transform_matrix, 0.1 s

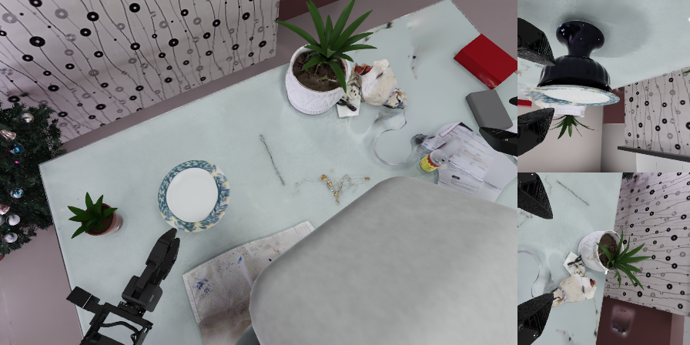R 264 -457 362, 76 28 -59, 34 -94 0, 92. L 282 226 159, 73 -61 -30, 22 -19 95, 55. Camera 152 62 858, 29 -10 -95, -34 -94 0
right matrix: 0.553 0.345 0.758 0.264 0.202 -0.939 0.279 -0.457 0.808 -0.002 -0.589 0.362; gripper: 0.092
left matrix: 0.643 0.224 0.732 0.282 0.766 -0.194 -0.613 0.226 0.005 0.955 -0.297 0.159; gripper: 0.055

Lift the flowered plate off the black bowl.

left matrix: 0.642 0.225 0.733 0.292 0.766 -0.186 -0.615 0.218 -0.002 0.956 -0.292 0.155; gripper: 0.038
